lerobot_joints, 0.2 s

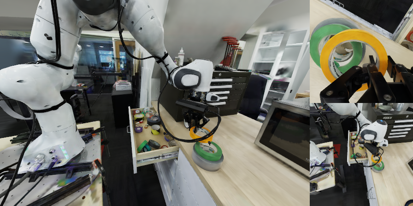R joints -15 27 -5 -111 2 140 -37, 586 -219 130, 1 -3 -100, -26 96 -3, 20. Camera 177 -538 457, 44 82 -36, 89 -46 3
{"j1.pos": -15.1, "j2.pos": 26.6, "j3.pos": -5.2, "j4.pos": -111.4, "j5.pos": 1.8, "j6.pos": 140.1, "j7.pos": -36.6, "grip.pos": 25}

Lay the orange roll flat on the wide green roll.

{"j1.pos": -19.4, "j2.pos": 32.0, "j3.pos": -4.6, "j4.pos": -104.9, "j5.pos": 4.4, "j6.pos": 139.1, "j7.pos": -41.5, "grip.pos": 0}
